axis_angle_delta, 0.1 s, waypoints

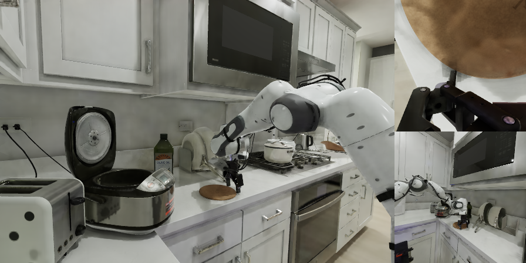R 664 -164 5, -1 -14 -99, 97 -22 2, 86. Camera -9 569 385, 80 -59 -8, -59 -81 2

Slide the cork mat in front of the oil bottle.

position: 0.1 1.4 0.0; rotation: -0.32 0.95 -0.04 1.5; gripper: 8.7
